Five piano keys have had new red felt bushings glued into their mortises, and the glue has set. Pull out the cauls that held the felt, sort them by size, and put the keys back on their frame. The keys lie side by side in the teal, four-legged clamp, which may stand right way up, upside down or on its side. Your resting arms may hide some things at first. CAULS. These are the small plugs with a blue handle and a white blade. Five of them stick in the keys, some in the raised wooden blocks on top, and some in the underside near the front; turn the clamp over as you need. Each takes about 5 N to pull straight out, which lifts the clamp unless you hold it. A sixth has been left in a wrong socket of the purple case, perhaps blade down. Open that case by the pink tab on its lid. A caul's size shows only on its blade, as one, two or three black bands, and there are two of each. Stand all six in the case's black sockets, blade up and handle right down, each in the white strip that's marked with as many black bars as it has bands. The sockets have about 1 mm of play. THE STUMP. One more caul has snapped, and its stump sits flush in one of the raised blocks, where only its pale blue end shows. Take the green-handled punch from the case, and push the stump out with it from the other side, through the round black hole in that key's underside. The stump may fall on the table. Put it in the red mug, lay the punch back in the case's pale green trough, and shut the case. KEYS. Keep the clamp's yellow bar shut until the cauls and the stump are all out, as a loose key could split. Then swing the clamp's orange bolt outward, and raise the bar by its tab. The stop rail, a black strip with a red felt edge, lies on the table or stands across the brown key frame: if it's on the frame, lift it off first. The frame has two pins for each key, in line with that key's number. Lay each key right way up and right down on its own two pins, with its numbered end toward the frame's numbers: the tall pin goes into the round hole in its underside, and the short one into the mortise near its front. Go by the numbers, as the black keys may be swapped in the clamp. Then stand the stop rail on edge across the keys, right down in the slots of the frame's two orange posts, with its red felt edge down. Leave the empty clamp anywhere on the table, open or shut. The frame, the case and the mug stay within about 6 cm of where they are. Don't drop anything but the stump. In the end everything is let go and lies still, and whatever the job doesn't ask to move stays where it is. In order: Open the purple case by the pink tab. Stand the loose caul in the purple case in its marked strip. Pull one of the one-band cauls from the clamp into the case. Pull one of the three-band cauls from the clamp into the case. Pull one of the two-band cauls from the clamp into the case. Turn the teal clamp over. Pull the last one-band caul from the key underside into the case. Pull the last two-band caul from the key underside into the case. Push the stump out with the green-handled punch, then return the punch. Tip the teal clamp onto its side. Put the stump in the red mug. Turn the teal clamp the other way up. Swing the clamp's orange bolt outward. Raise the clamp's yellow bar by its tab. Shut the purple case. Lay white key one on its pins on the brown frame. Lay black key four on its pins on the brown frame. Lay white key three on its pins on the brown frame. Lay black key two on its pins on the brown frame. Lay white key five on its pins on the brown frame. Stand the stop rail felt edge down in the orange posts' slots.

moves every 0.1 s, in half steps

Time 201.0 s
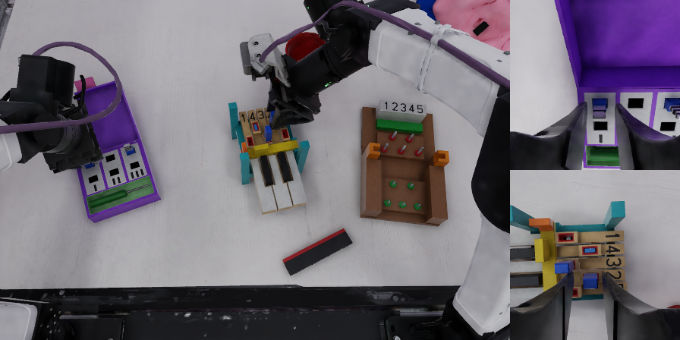C567 R503648343427567488484500599028 L423661330482590540593503536027

R501504496 L512428502503510497516
R501504496 L523398513511518493516
R501504496 L558378529528544486512
R501502496 L587374536538566478500
R501502496 L613406535544586474500
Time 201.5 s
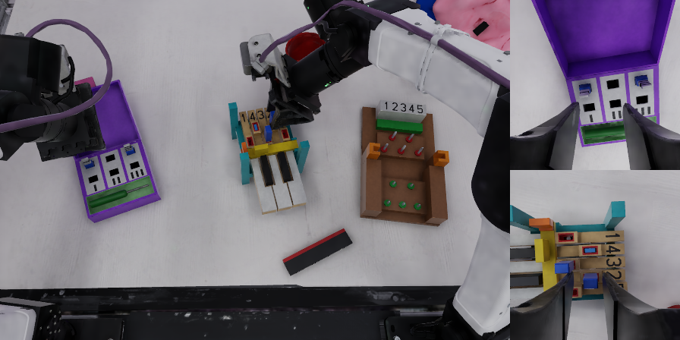C567 R504648342427567488484501599028 L429648331495587549598494519043

R501502496 L625432541549596471500
R501502496 L631452549554600469500
L635468544556604469500
L639468545558606468500
L644464549563608465500
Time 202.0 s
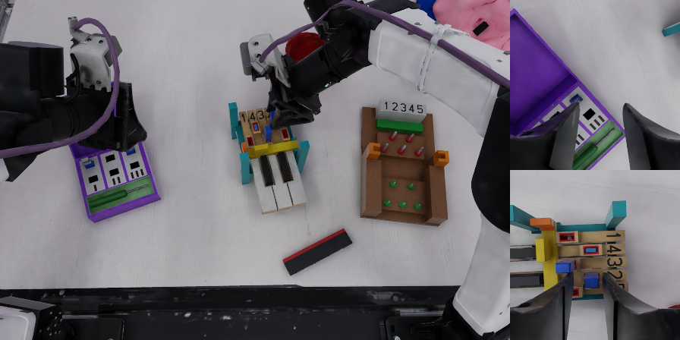C567 R504648342427567487484501599028 L450644337540570558590479463043

L646464550564608463500
L646464541564610461500
L646468537566610462500
L645470533569610461500
L628468532566598462500
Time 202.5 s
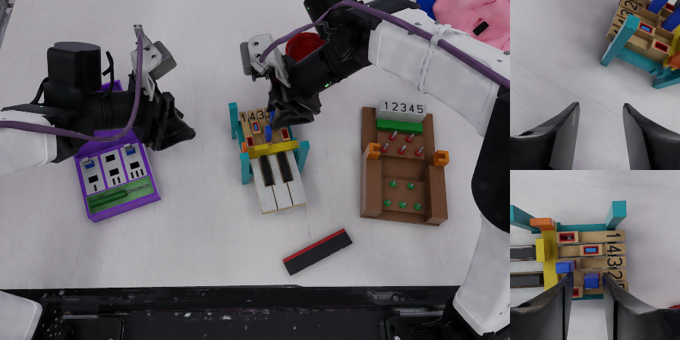C567 R504648342427567487484501599028 L470650342578549539554478419043

L613460535564586463500
L578446526553560471500
L552442516541540477500
L548456507530524484500
L556472507523518488500
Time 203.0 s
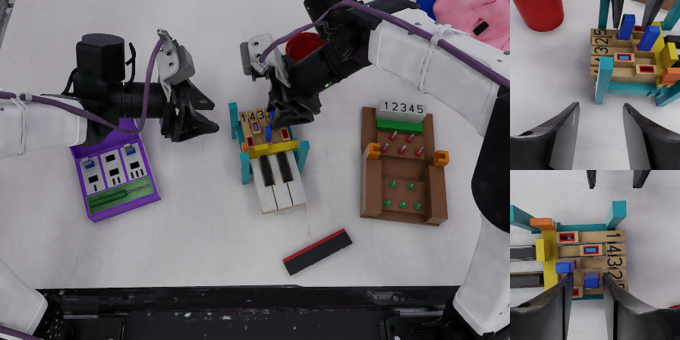C567 R504648342427567487484501599028 L483650346593531520523493403043

L565490506516514490500
L565502506511510493500
L547492510508506494500
L529480515508502494500
L517472520508500494500
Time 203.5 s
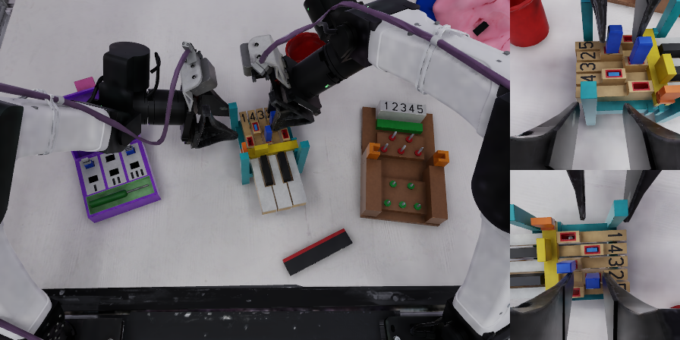C567 R504648342427567487484501599028 L490653344595529515517495402043

L513472519508500494500
L512474516508500496500
L512476516506500495500
L510478514505500497500
L510482509
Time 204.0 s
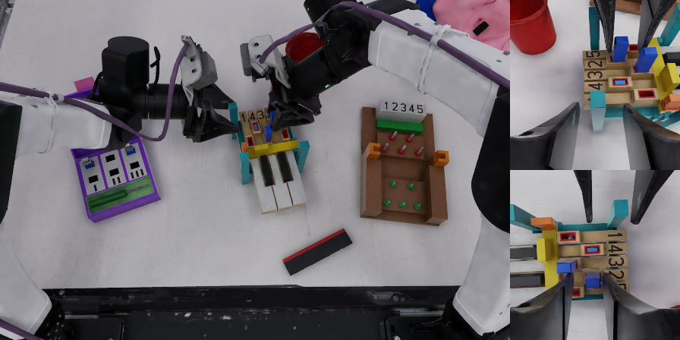C567 R504648342427567487484501599028 L491651346595527517518497402043

L505492504
hold
hold
hold
R500500506500496500500 L499498502500494500500
R501500511500490500500 L499498504500488500500
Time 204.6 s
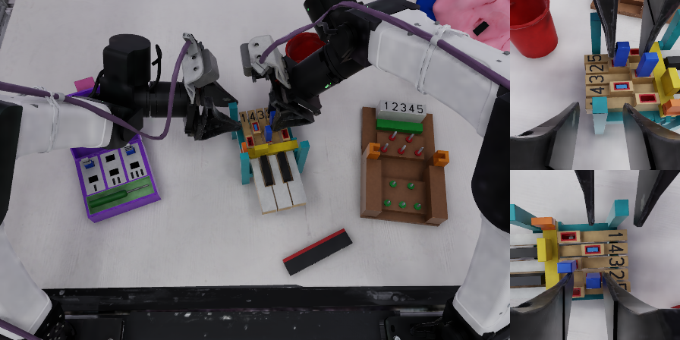C567 R504648342427568487484502599028 L492650347595526517518498402043

R501500511500490500500 L499498504502490501500
R498500514502490501500 L498500499500492500500
R499504510500494500500 L496502492
R498504512 L495504490
R498504514 L495504488
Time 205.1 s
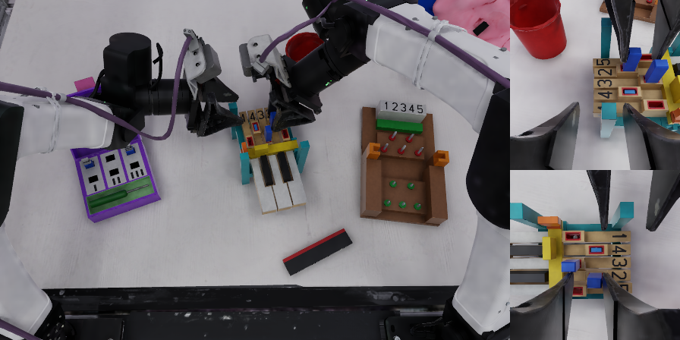C567 R504647341428568483480503598028 L493649349594526521523499403043

R497504516 L494506486
R498504512 L496504486
R501502509 L497500491
R503500505 L499492497
L500488500
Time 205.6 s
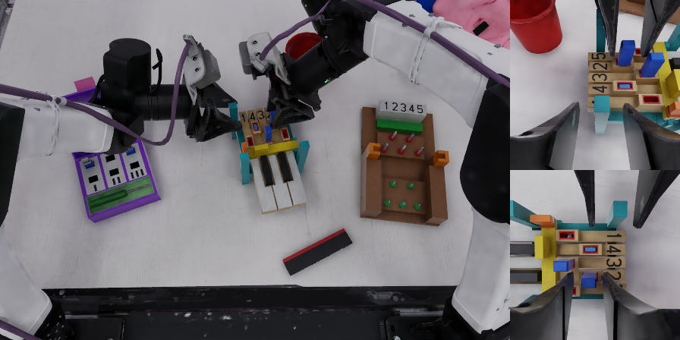C567 R504648343428568483479502598028 L492651347594527521523497403043

L500492500
hold
hold
L501504498
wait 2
R497500501500500500472 L500502500500502500460
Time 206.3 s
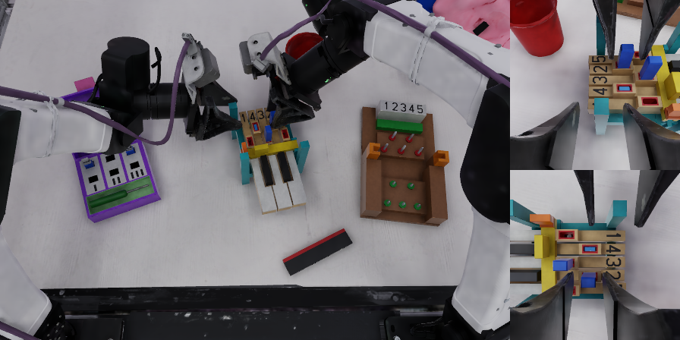C567 R504648343428568483479502598023 L492650347594526522523498403037

R498500499500500500472 L500502500500502500460
R498500499500500500482 L500502500500500500470
R500500500500500500488 L500502500500500500489
R500500500500500500488 L500502500500500500489
R500500500500500500488 L500502500500500500489
R498488499
R500476500
R500476500
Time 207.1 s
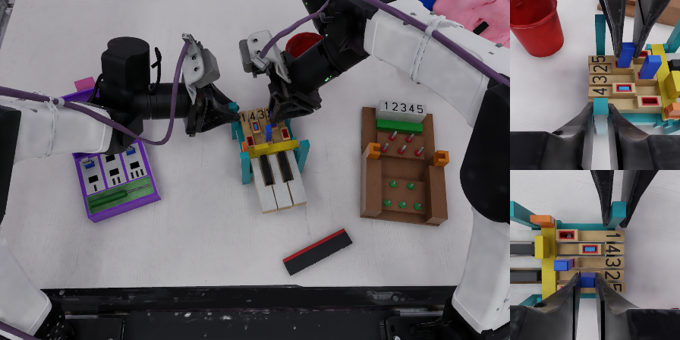C567 R504647343428568483479502598013 L492649347594526522523499403012

R500472500
R498466499
R498460499
R498460499 L498504499
R497460497 L496504499
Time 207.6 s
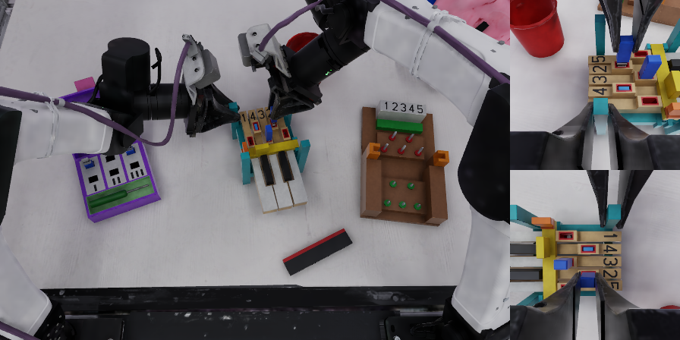C567 R504644344429568483479503598013 L492650347594526522523499403012

R499464496 L498502499
R500464494
R500466494
R500472494
R500478492
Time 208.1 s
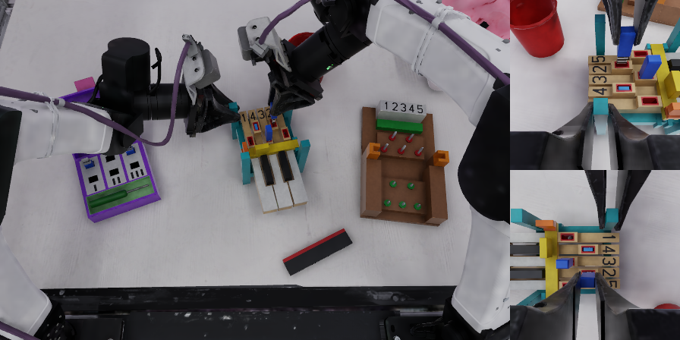C567 R504642344429568483479503598013 L492650347594526522523499403012

R500480494
R499480496
R499478496
R499480497
R499480497
